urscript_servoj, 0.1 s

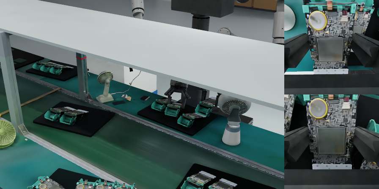R joints 138 -113 -144 -55 3 75 63, 335 95 54, 48 18 -86, 29 -96 -3, 65. L joints 71 82 -44 -116 -13 109 -70, 322 285 130, 20 -2 -98, -1 -100 1, 65. Camera 1783 984 934, -71 -55 -43, -61 79 0
servoj([2.4009, -1.9772, -2.5147, -0.9659, 0.0442, 1.3155, 1.0990]) # right
rq_move(33) # right
servoj([1.2460, 1.4281, -0.7706, -2.0182, -0.2303, 1.8994, -1.2189]) # left
rq_move(33) # left

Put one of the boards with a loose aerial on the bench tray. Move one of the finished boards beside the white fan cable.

servoj([2.4018, -1.9846, -2.5211, -0.9283, 0.0398, 1.2842, 1.1062]) # right
rq_move(68) # right
servoj([1.2477, 1.4294, -0.7675, -2.0168, -0.2276, 1.9032, -1.2215]) # left
rq_move(69) # left
